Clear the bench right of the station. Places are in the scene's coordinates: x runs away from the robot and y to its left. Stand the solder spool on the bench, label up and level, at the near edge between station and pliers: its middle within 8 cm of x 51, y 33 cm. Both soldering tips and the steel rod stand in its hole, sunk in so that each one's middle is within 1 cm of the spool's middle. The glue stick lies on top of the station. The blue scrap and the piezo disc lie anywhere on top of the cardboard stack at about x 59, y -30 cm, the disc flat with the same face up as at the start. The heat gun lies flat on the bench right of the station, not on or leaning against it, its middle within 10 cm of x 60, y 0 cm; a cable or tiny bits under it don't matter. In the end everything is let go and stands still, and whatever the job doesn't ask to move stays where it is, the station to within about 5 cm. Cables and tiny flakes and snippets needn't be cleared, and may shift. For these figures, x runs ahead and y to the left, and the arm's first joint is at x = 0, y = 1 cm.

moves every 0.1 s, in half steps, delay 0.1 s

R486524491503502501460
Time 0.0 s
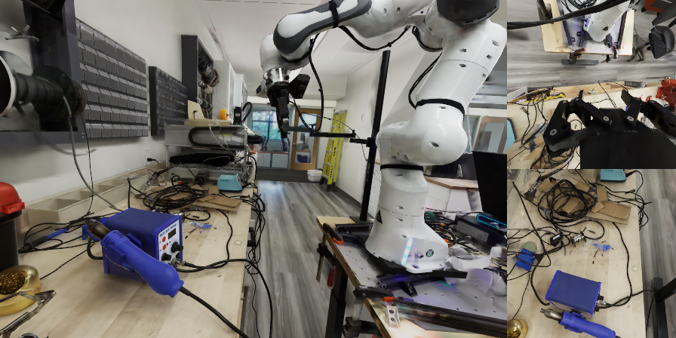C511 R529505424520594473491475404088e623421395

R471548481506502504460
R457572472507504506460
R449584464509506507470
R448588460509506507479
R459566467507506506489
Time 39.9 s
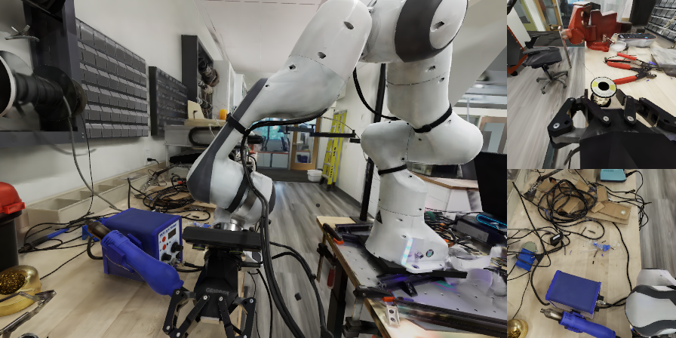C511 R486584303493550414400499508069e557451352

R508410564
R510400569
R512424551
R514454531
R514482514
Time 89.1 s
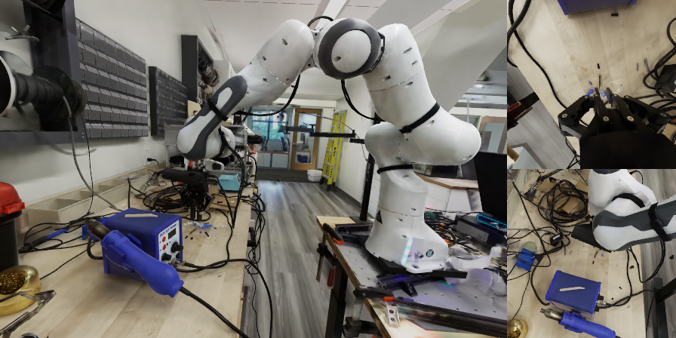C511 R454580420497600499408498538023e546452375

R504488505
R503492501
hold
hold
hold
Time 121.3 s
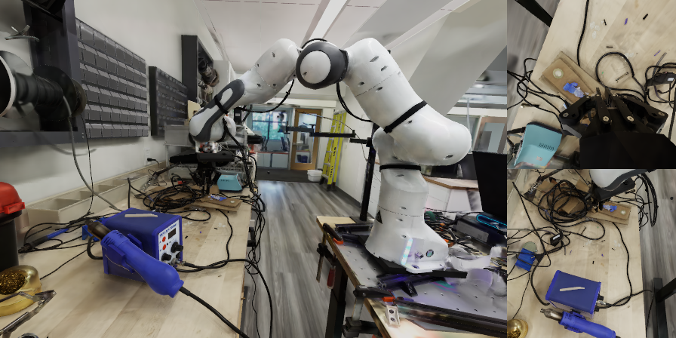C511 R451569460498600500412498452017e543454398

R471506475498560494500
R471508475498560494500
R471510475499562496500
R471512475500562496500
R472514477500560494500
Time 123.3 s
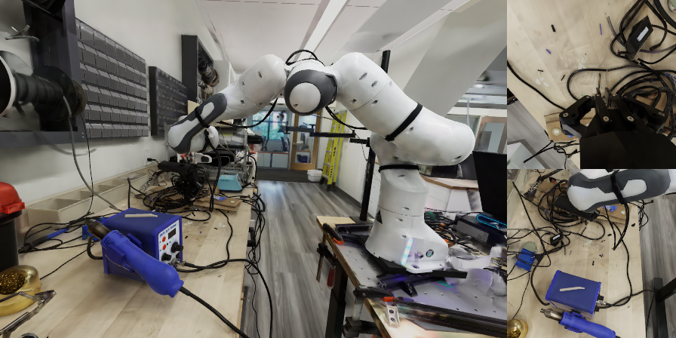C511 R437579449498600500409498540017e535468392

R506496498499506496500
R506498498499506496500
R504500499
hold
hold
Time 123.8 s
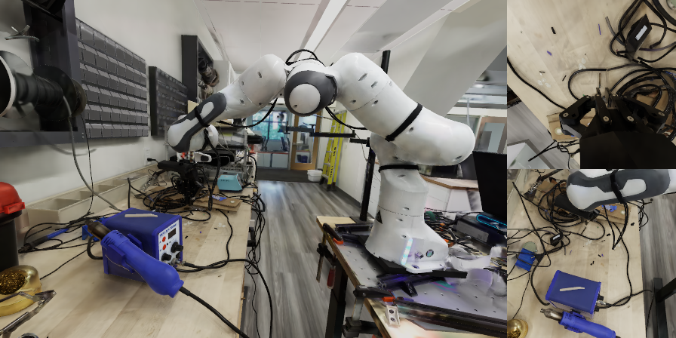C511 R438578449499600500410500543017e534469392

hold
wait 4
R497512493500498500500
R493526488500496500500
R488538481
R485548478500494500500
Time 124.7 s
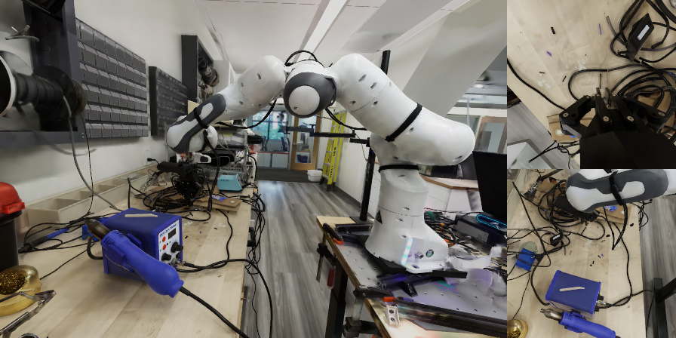C511 R438580448500600500410500543017e534470391

R485548484501494502500
R486544492
R487534499
R486526503
R486520503500498506500
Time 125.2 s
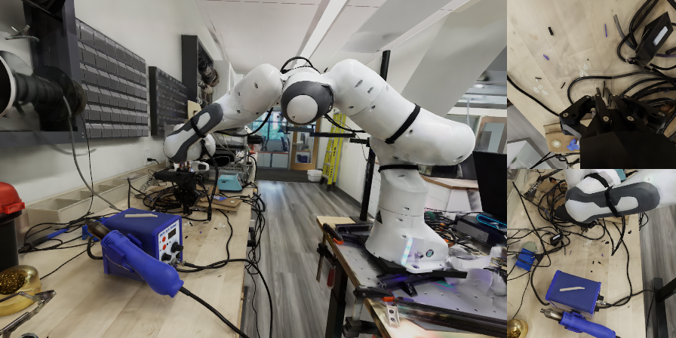C511 R438587446503600500409502542017e532474391

R486516503500498506500
R486512503500498506500
R486510503500498506500
R486508501500498506500
R485506500500498506500
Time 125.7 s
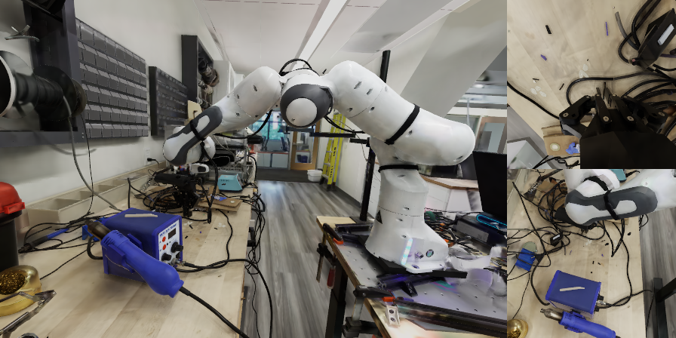C511 R438589445503600500409502541017e532476391

R484504498500498506500
R483504496500498506500
R484504493500498506500
R483506489500500506500
R482506488
R483506485
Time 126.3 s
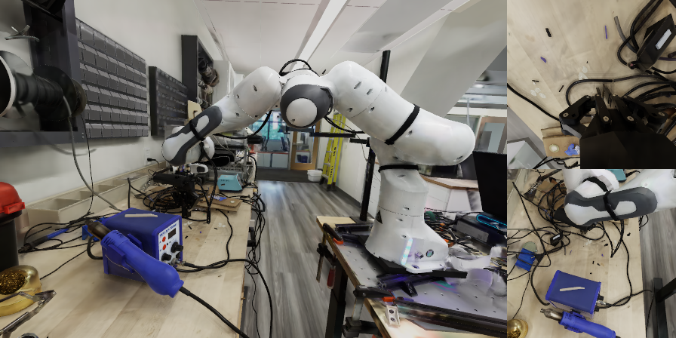C511 R437589444502600500409502541017e532476390

R483506483
R482506481
R483506483
R483506485
R486510491
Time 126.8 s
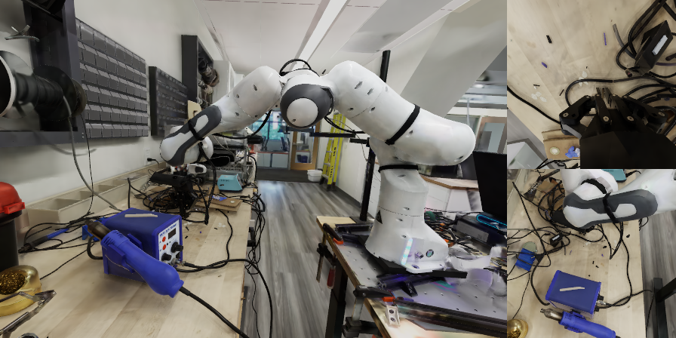C511 R435588442502600500409502541017e532476390

R489514494
R490516497
R490518497
R490518497
R488516498
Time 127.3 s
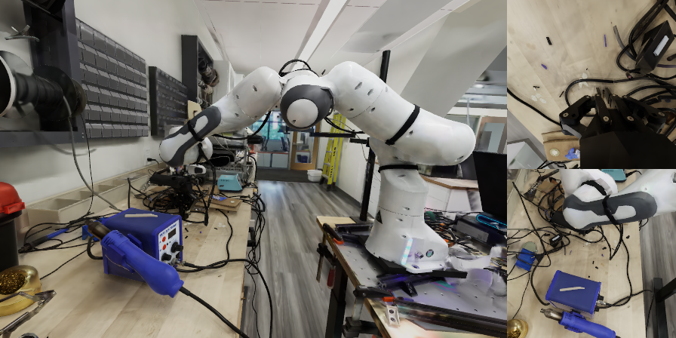C511 R435589441502600500409502541017e532476389

R488512498
R488512498
R488512498500500506483
R488512498500500506483
R491512499500500504485
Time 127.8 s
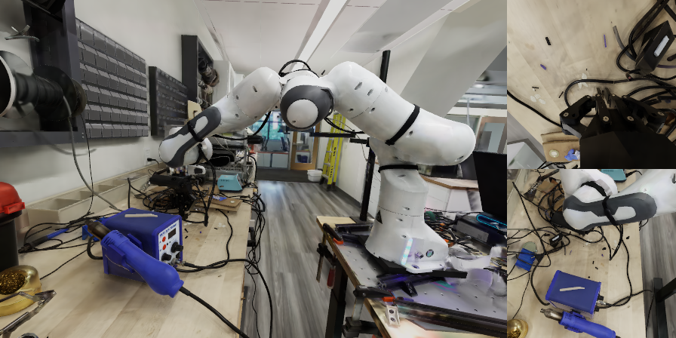C511 R435590441501600500409501541011e531477389

R496512500499500503495
R497512499
R497512499
R497512499
R499512498
R499512498
R499512498
R500512500
R500512500
R500512500
R500512500
R500512500
R500512500
R500512500
R500512500
R500512500
R500504500
R500496500
R500482500
R500468500
R509446484
R519426467496498501496
R538420444489496504496
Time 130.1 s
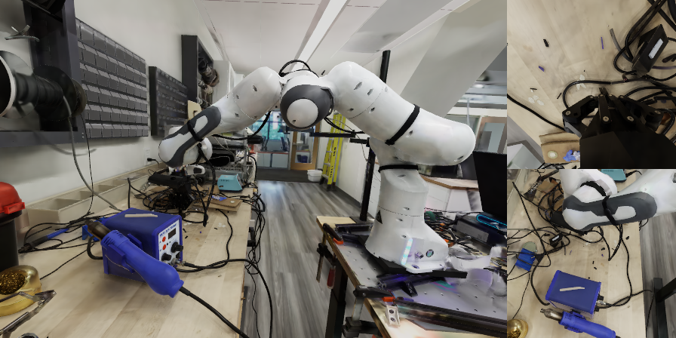C511 R433588441500600500409500541004e532475389

R561422426483494507496
R581428417477492507496
R574446432481492505496
R579452428479492506496
R580456424478490509496
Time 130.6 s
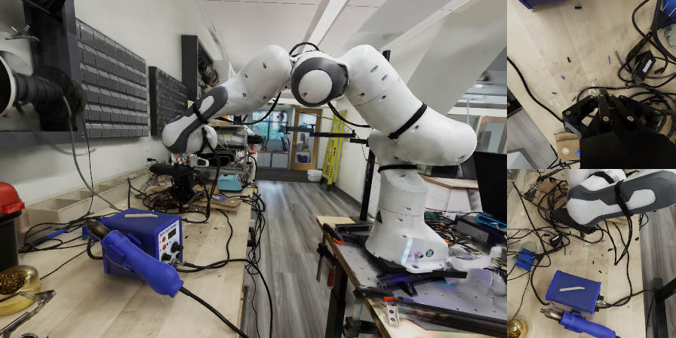C511 R438579431497600492408500540004e537463386

R585456415475490512496
R573460428478490511496
R576458425478490511496
R576458421478490511496
R579458411475490512496
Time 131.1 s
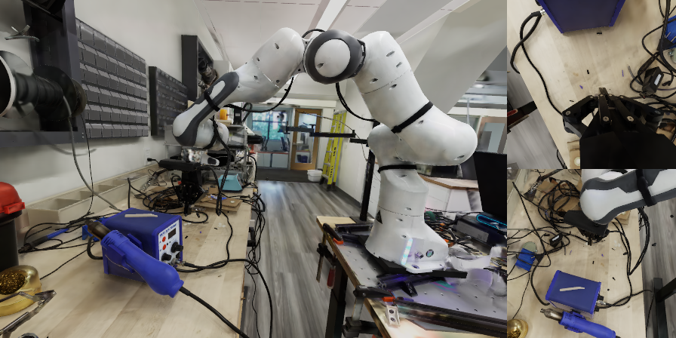C511 R446575419493598480407501537004e544453385

R570462425480490510496
R571462425480490510496
R572460420478490511496
R575460412477490511496
R565464429480490510496
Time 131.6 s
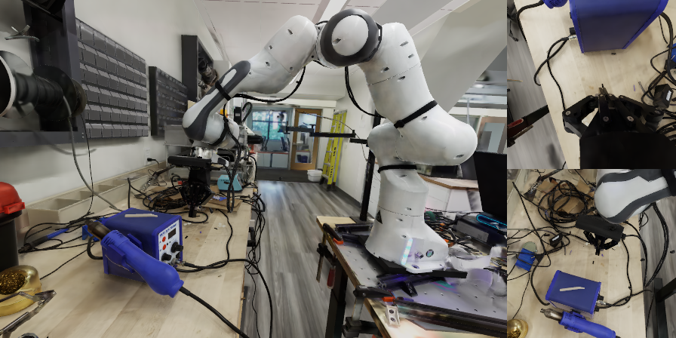C511 R454572406490594467406501533004e551444386

R566464427480490510496
R566464422478490511496
R569464413477490511496
R562468428480492510496
R561466426480492510496
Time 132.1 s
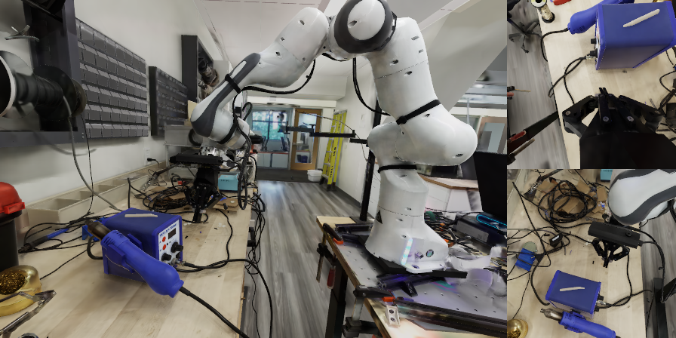C511 R462569392487588454404502529004e557439386

R562464422478492511496
R566464412476490509496
R560468429480492508496
R559466425480490508496
R559464421475490508496
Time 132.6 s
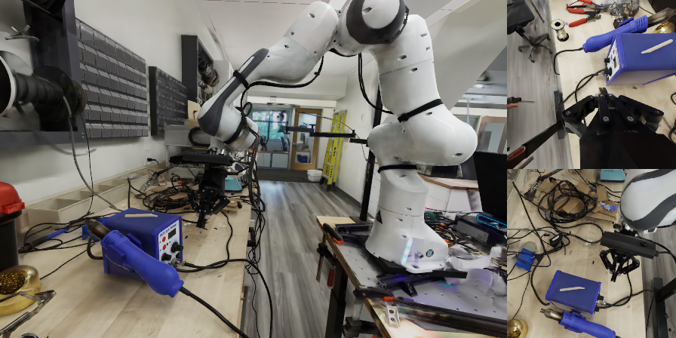C511 R468567379485582445404501527004e562435386

R563462409473490508496
R555466427477490507496
R554466425477490507496
R554466419475490508496
R554464408471490509496
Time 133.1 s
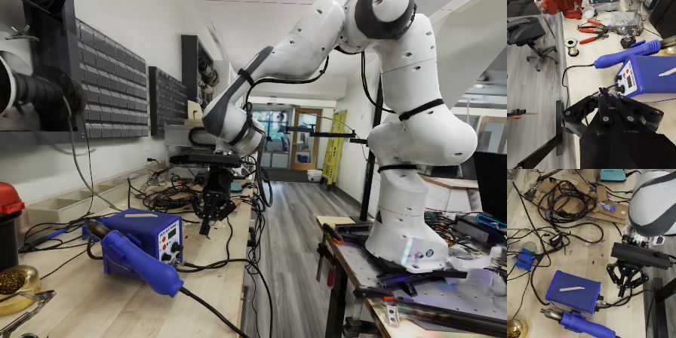C511 R473565365486574434403501523004e565433385

R551468426478492509496
R548468425478492509496
R546468420477490507496
R548466408473490508496
R542470427479492506496
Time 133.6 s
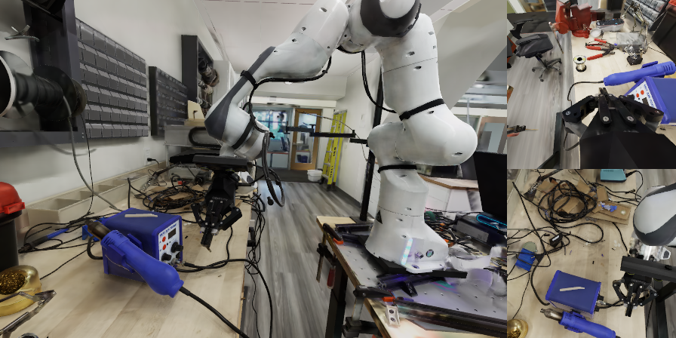C511 R478563350486564424402501519004e566432384

R541474424479492506496
R540476420477492507496
R539476407473490508496
R534482427479492506496
R531490426481490505496
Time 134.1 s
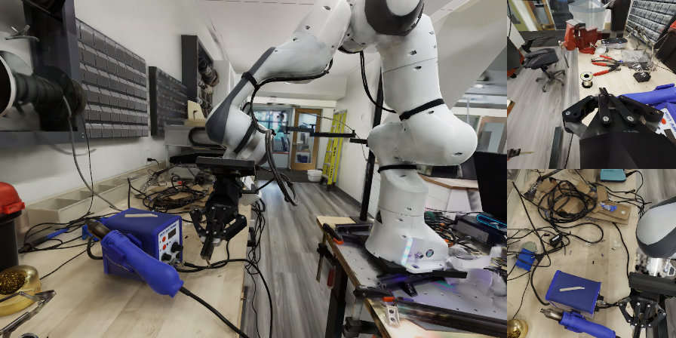C511 R481559335487552415401501516004e565433383

R527492421478490504496
R526492408474490506496
R520496425481492505496
R513500424481492505496
R505500425481492505496
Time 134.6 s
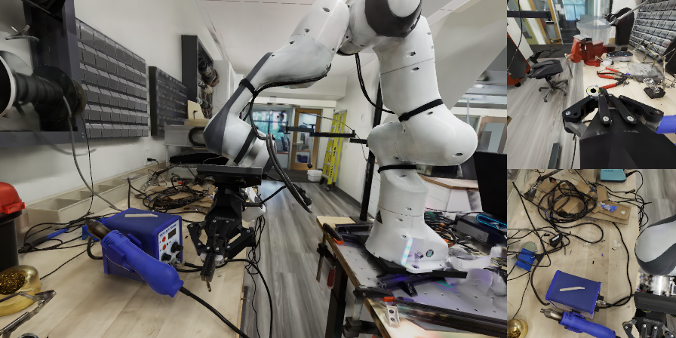C511 R485558321489540409401501512004e562435380

R501500426481492505496
R502502433483492505496
R502504450486494503496
R504506460489494504496
R507508467491496504496
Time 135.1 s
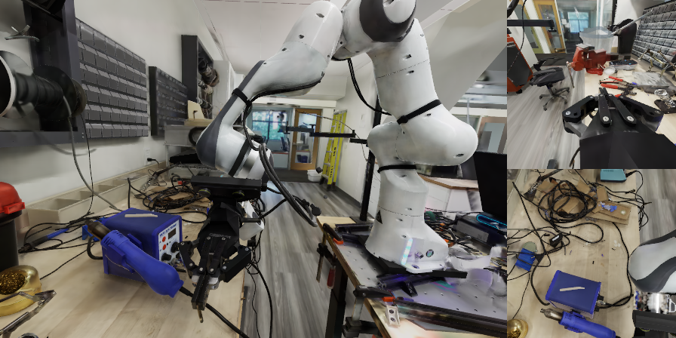C511 R485559309492531405400502509004e557439378

R508508471493496505496
R509508473495496504496
R509506475495496504496
R510504477495496504496
R510504477495496504496
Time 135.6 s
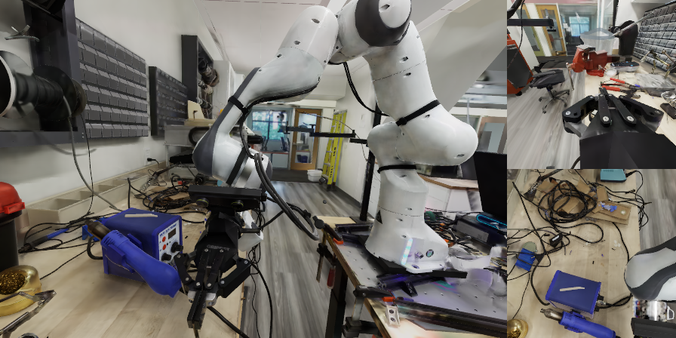C511 R485561305492528404400502509004e555442376

R509504479497496503496
R509500484
R509498490
R508496493
R509494494
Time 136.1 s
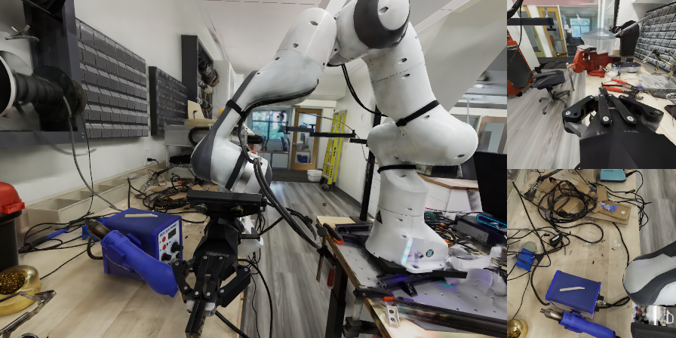C511 R485563302493527404400502508004e553443375

R509494494
R507496497
R506496500
R503498503
R501498504
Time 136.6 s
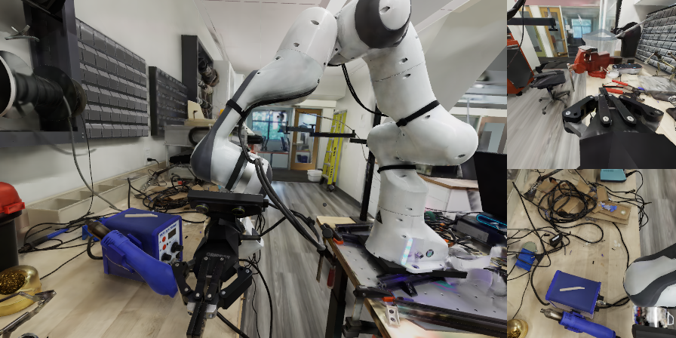C511 R486562301494526404400500507004e554444375

R501498504
hold
hold
R504498500
R504498500
R504498500
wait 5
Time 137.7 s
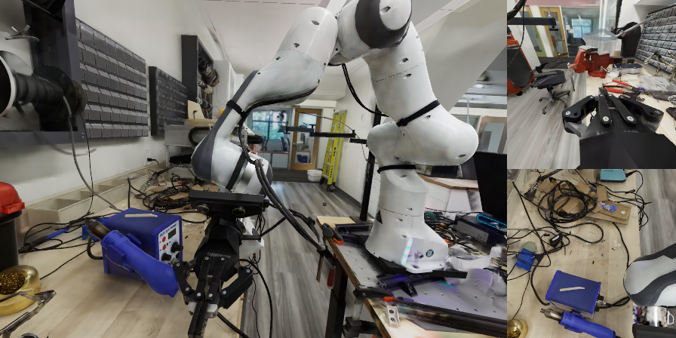C511 R486562302494526404400500507004e554443375

hold
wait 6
R498510501
R499518503
R499528503
R499538503
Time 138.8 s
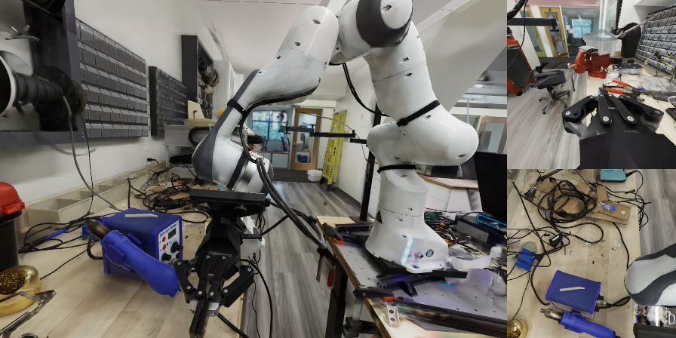C511 R487562302494526404400500507004e554443375

R497544503
R495550504
R493548503
R490544502
R487536501
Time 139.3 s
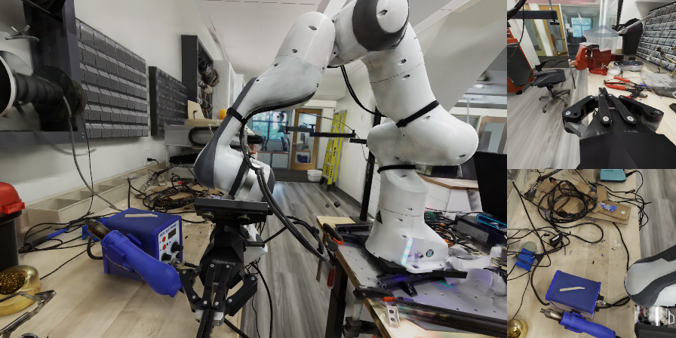C511 R488567303493527404400500507004e552445374

R485532500
R482524498497500499514
R482520498496500500513
R482516498496500501513
R484516498
